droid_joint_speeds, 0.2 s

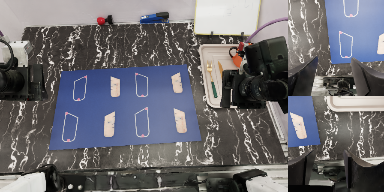R joints 15 69 72 -68 8 14, 236 -259 197, 45 -4 -89, -3 -100 3, 54. L joints 10 71 74 -64 5 8, 253 341 203, 48 0 -88, 1 -100 0, 60. Camera 2 -1 702, 44 2 -90, 2 -100 -1

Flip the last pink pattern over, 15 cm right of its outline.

[-0.07, 0.02, 0.03, -0.02, -0.02, -0.08, 0.40, 0.00, 0.00, 0.00, 0.00, 0.00, 0.00, 0.34]
